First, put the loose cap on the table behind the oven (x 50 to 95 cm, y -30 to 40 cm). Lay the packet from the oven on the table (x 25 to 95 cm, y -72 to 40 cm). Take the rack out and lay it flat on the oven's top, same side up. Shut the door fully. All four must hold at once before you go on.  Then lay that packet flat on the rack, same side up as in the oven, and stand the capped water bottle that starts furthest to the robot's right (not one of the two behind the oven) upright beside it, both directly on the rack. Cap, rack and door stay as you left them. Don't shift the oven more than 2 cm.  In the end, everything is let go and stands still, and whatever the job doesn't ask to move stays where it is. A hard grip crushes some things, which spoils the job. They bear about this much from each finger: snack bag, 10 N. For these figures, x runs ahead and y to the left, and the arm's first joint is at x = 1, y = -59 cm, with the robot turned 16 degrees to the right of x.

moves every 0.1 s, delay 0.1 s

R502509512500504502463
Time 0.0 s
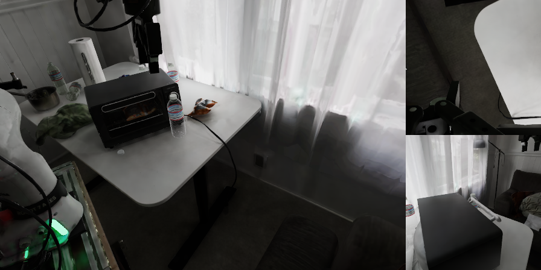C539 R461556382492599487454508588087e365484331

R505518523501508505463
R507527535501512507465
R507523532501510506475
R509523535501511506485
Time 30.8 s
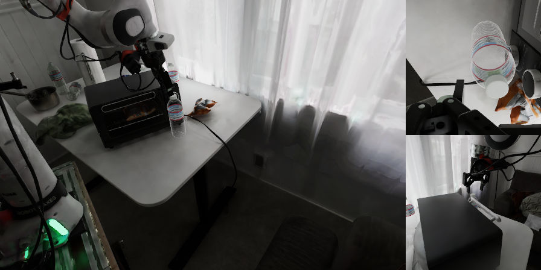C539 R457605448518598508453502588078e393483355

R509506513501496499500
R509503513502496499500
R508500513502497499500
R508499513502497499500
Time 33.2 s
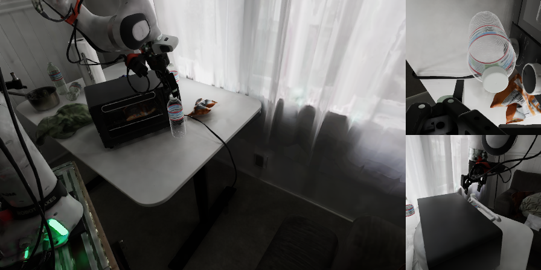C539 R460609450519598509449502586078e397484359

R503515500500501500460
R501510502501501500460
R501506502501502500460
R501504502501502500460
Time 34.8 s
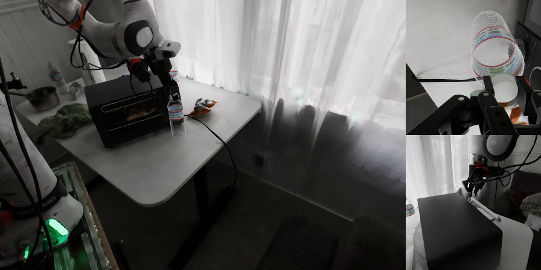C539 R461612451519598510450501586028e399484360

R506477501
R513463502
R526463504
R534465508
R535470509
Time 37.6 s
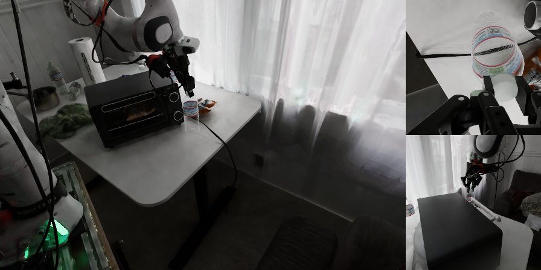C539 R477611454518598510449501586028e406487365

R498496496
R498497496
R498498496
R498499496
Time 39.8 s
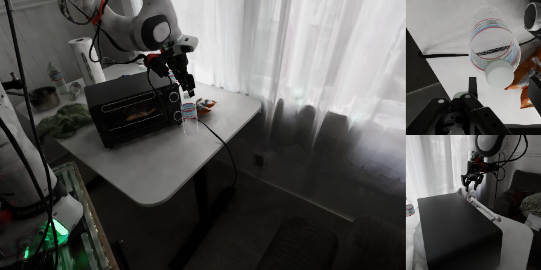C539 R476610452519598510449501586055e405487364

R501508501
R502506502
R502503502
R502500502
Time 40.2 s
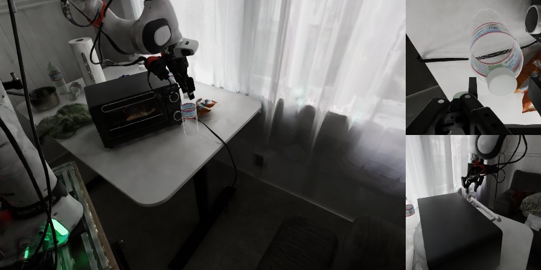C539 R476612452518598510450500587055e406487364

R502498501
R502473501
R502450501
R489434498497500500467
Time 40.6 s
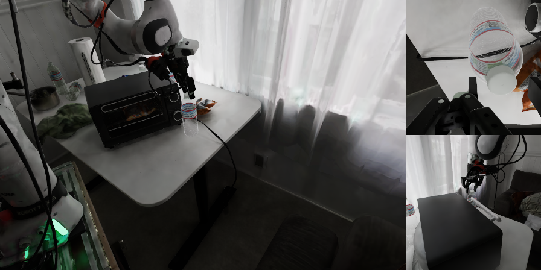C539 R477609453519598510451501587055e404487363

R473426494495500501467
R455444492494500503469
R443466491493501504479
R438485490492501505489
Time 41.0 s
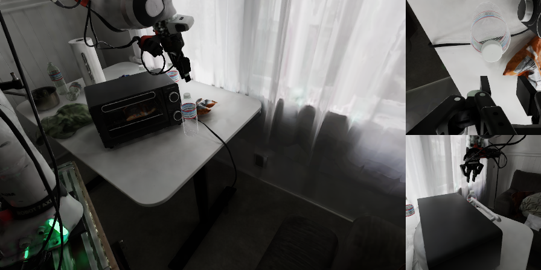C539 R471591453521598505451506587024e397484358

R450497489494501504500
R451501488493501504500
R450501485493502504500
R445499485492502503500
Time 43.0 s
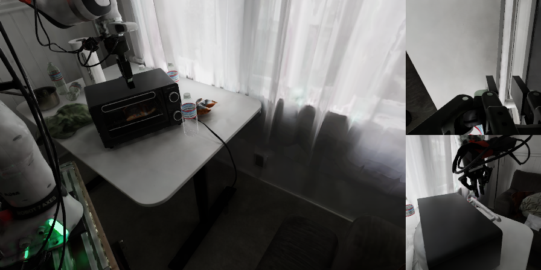C539 R424596444516596477455528585022e384482353

R485512496500500503500
R485512496500500503500
R486511496500500503500
R487508497
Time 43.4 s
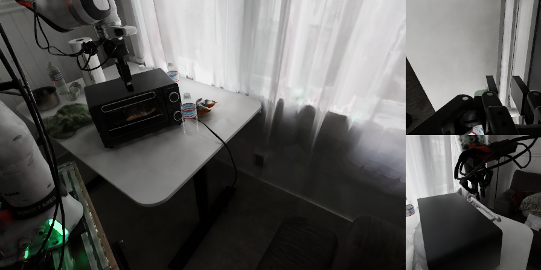C539 R423599443515596476455528585022e385482354

R488505498
R489503498
R489503499
R490502499
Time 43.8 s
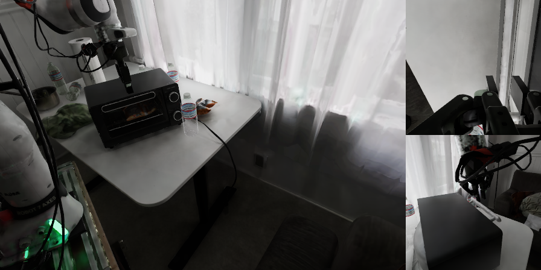C539 R422600443515596476455528585022e385482354

R493501499
R496500499
hold
hold
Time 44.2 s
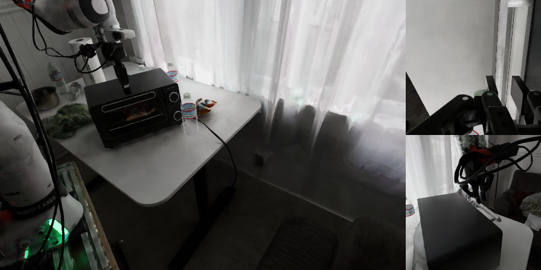C539 R420600443513596476455527585022e384482354

R501498499
R501498499
R501498499
R501498499
R501499499
hold
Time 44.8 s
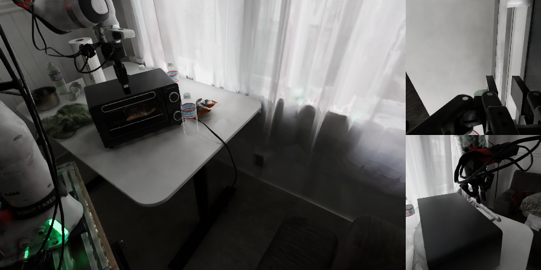C539 R420600443513596477455527585022e384482354

hold
hold
hold
hold
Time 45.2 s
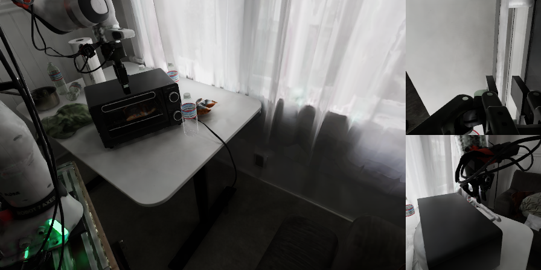C539 R420600443513596477454527585022e384482353

R502508497
R504517494
R505524493
R506527492
R506523495
R506519498
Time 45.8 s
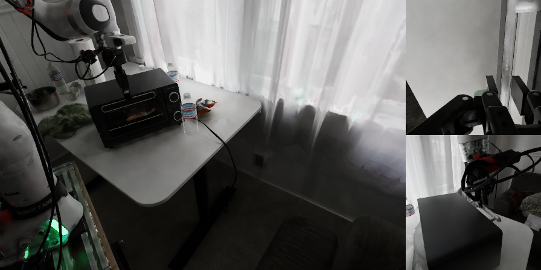C539 R420606440512597477454526585022e384482354

R507512501
R507507501500500500500
R509505499502500500500
R510504496503500501500
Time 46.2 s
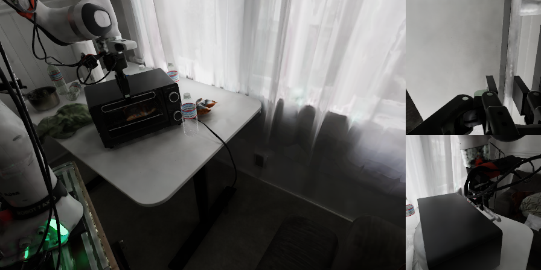C539 R420608440512597478454525585022e385482354

R512505488507500503500
R514505480509500504500
R519507469513500506500
R524509459515500507500
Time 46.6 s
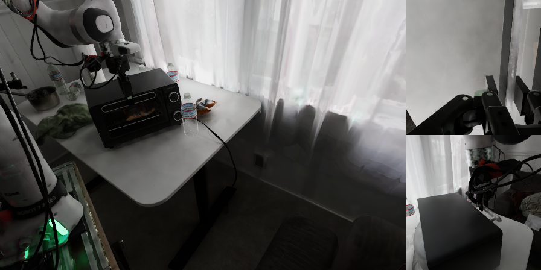C539 R422610439506599487453514587022e384482350

R527515451518501508500
R527519448519501509500
R519514461514500506500
R514516467515500506500
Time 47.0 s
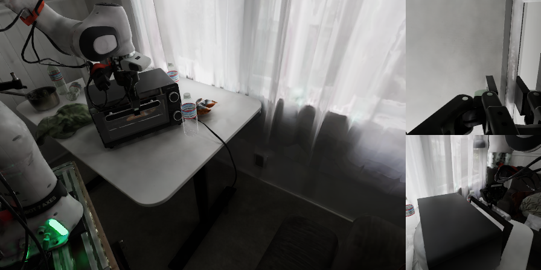C539 R430615426496600506454493588022e381481342

R511519473517499507500
R506515481513499506500
R505516483511499505500
R504514488510499504500
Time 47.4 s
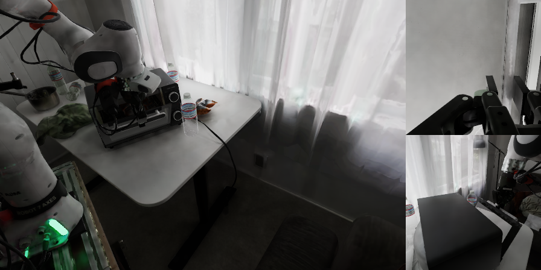C539 R434619418489597520455477586022e383481337

R503515491511499505500
R505517490510499505500
R506520490510499506500
R507523491509499506500
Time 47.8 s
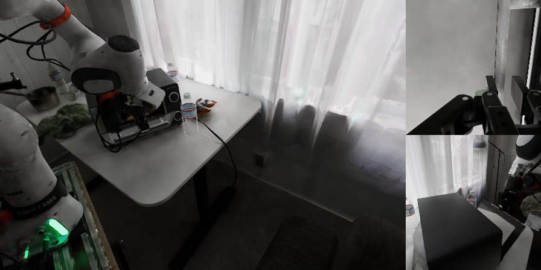C539 R435623414484593533457464583022e387482335

R508525492509499505500
R509526492509499505500
R509527494508498505500
R510527496509498506500
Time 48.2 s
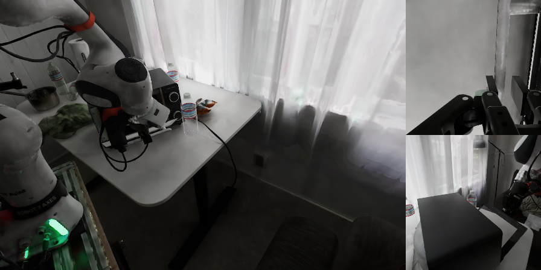C539 R435629409480588544459452578022e393482339

R511526499509498507500
R513527500509498507500
R513528500508498506500
R513528501508498506500
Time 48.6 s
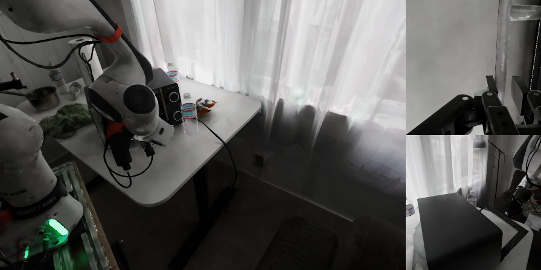C539 R436635407474581553463441571022e400483348

R513529500508498506500
R513529499508498506500
R513532498510498507500
R513535499511498507500
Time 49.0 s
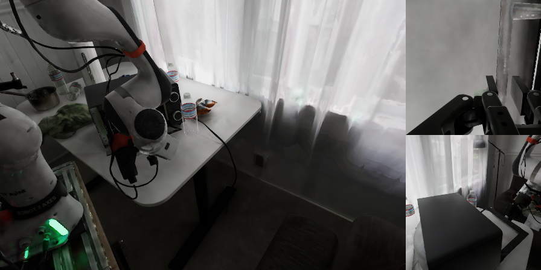C539 R436641407470573561465432565022e409487360

R512533499509499507500
R511530499507499506500
R510522497504498504500
R510514496502498503500
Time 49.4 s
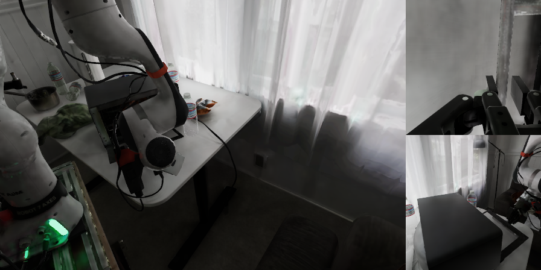C539 R438647405467566567468425558022e418494370

R514506488
R518499479
R519480473502499503500e505493475
R519463470503498504500
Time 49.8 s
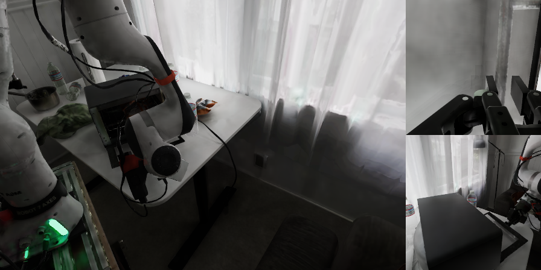C539 R441648401467566568468425558022e420495370

R512444482505499505500
R505430497507500506500
R494437518507500506514
R482450531507500506514
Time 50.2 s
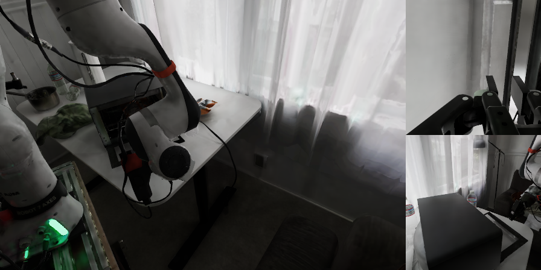C539 R446634398465561571470420552024e417490360

R476465533505499506511
R472484535502498507500
R473498538501498506500
R476507540500499505500
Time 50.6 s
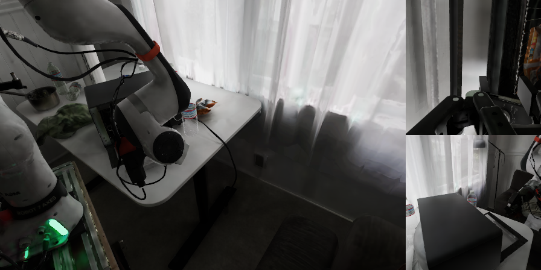C539 R440625409463554576472416546035e410486353

R476513541499499505500
R478517540498499504500
R479520538498499503500
R480522538498499502500
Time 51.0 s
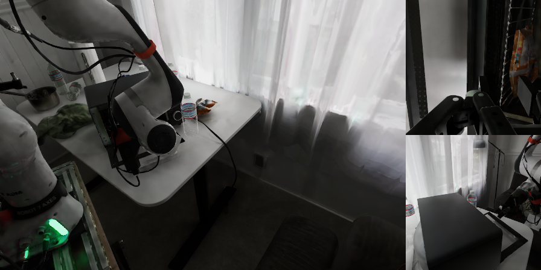C539 R432626422462550578475413543035e409487358

R481522539498498502500
R483522537498498502500
R489519528498498501500
R492518525498498501500
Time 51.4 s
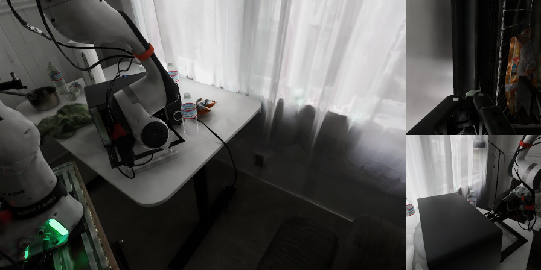C539 R426629433461548579477412542035e409488365

R494517522498498501500
R495515521
R495515519498498501500
R495514517498498501500
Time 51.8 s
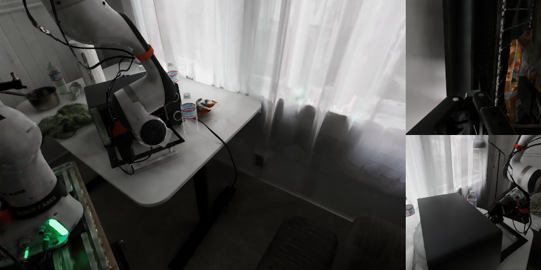C539 R424630438461547579477412541035e409490369

R496514514498498501500
R496513513498498501500
R496512513498498501500
R496512513498498501500
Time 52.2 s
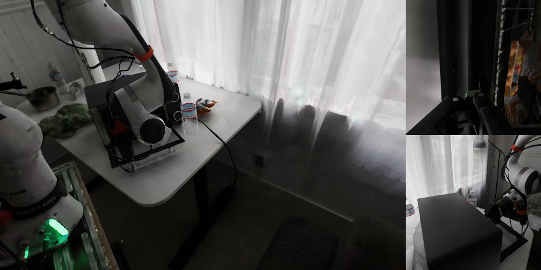C539 R422631441461547579477412541035e409491372

R496512512498498501500
R497511510498498501500
R498511507498498501500
R499511505498498501500
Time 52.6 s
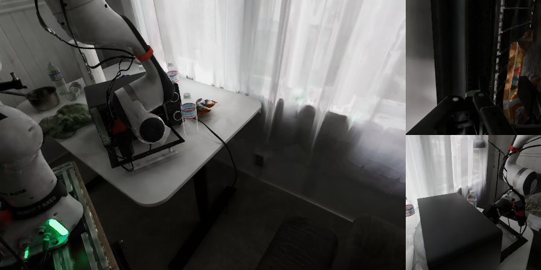C539 R422632443461547579477412541035e409491373

R500510504498499501500
R500510504498499501500
R499509504498499501500
R499508504498498501500
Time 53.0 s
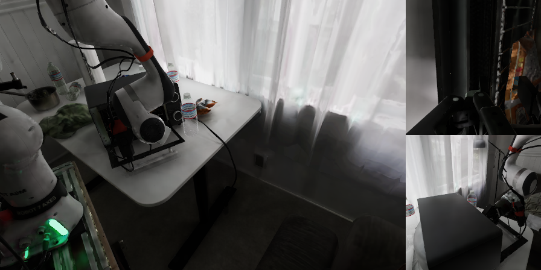C539 R422633443461547579477412541035e410492374

R499506504
R500504502
hold
hold
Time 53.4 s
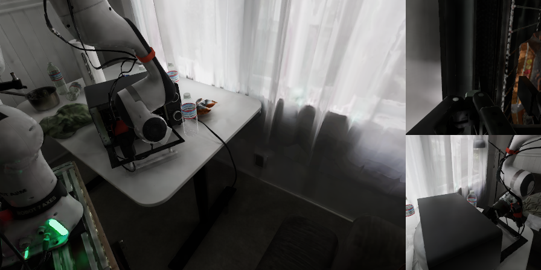C539 R422635445459548578476412542035e410493377

R499497499
R499496499
R499496499
R499496499
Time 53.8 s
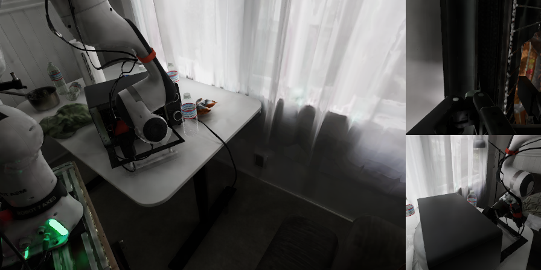C539 R422635445459548577477413542035e410493377

R499496499
R499496499
R499497499
R499497499
R499497499
R499498499
R499499498
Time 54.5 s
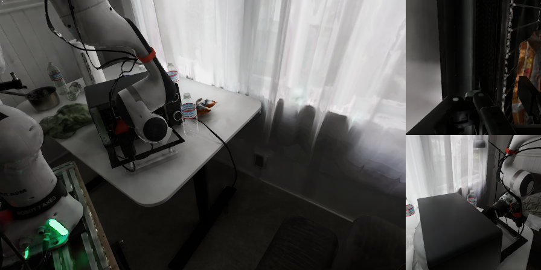C539 R422634445459548578477412542035e410493377

R499499498
R499500498
R500500498
hold
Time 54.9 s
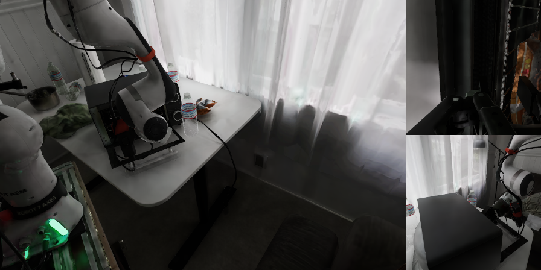C539 R421634445459548578477412542035e410493376

hold
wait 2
R497501507500501500491
R492502515500500500491
R488503521500500500493
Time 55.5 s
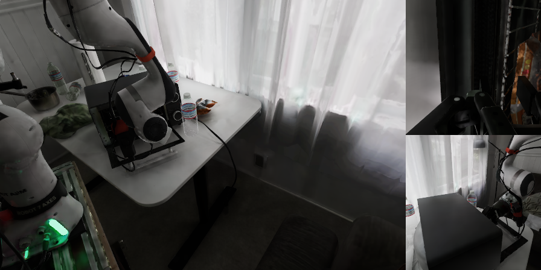C539 R421634445459548577477412542026e410493376

R487504527
R490506526
R494507523
R500508514498502499500
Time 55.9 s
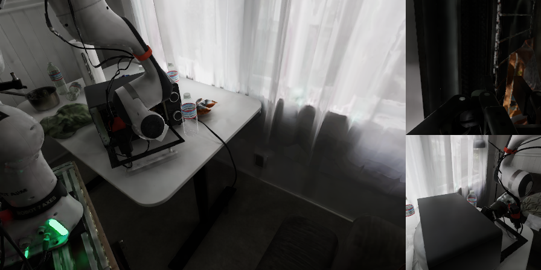C539 R416633450457546578477411540026e409493377

R505508507498502499500
R506508505498502499500
R506508504498502499500
R506508504498502499473
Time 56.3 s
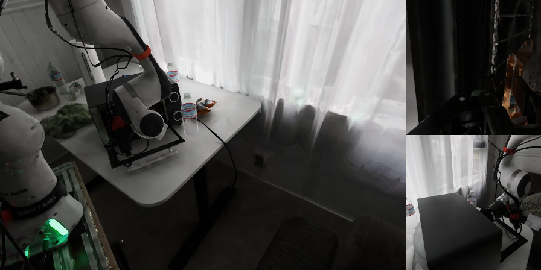C539 R416633450457547577478411541026e408493378

R506508505499502498473
R505508505499502498476
R504505506500502499485
R503502508501501499492
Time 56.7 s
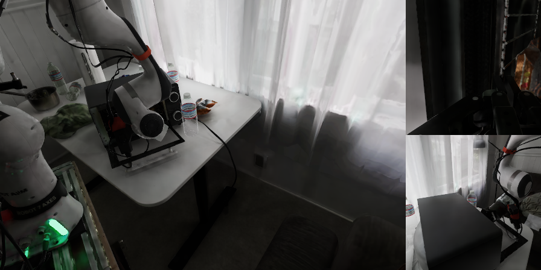C539 R417634449458548577477412543008e408493378

R502502508501501499492
R502502508501501499492
R502502508
R502502508
R502502508
R502502508
R505502503
R507502498
R512502488502501500492
R517501479
R524501466
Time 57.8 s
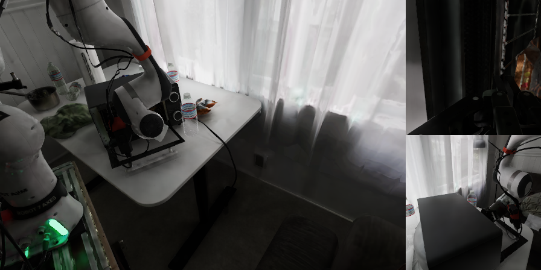C539 R418634449458547577478412542008e409493378

R530501454503501501492
R526501461
R527500458503502501492
R528500456
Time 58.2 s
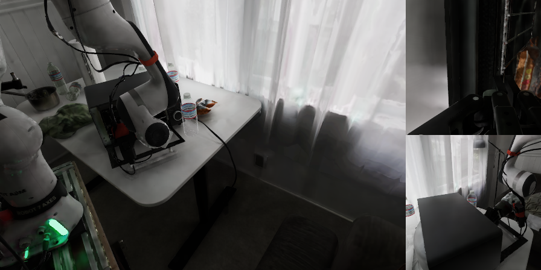C539 R423634439458545579479411540007e413494376

R524500463
R525500459502501500493
R526500456
R521500463
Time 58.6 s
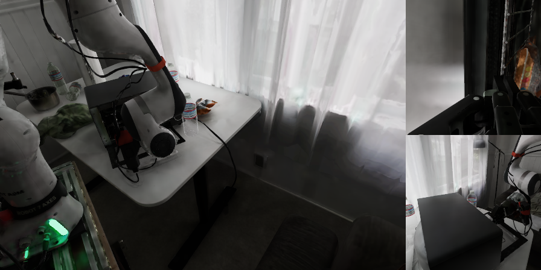C539 R428634430458544579479410539006e416494374

R521500462502500501493
R519500462
R517498464508499504494
R515495465514499507494
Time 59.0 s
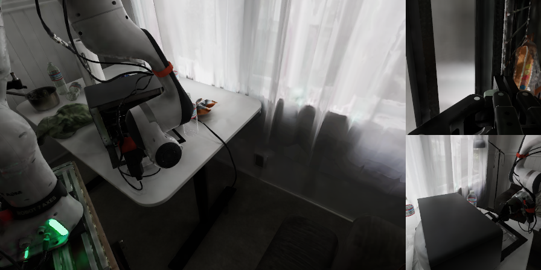C539 R434633422459542581480409537005e421497373

R512493468518498510494
R512489467521498512495
R513485465520499511495
R514481463518499510495e544529482
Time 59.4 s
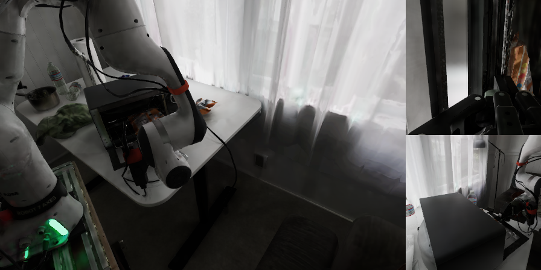C539 R436633419455524586488403521004e431505375

R519479454514500508496e537521474
R523478446511500506496
R523477444509501505496
R523478438508501505496
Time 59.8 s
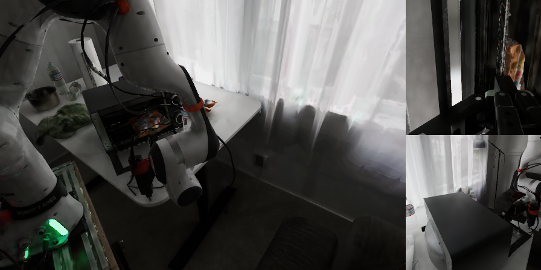C539 R441632412453516587492401514002e440511372

R522480434508500505500
R519490438505499503500
R513498444503496502500
R500500500500500500500
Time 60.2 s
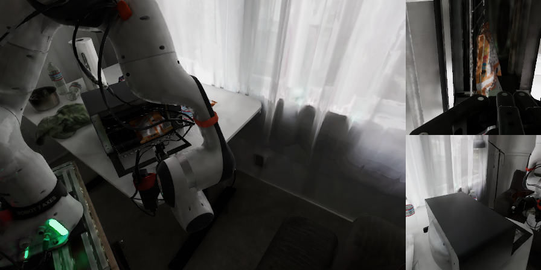C539 R450627394456511589494401509000e445513365

R500500500
R495499506
R494499501
R496499497
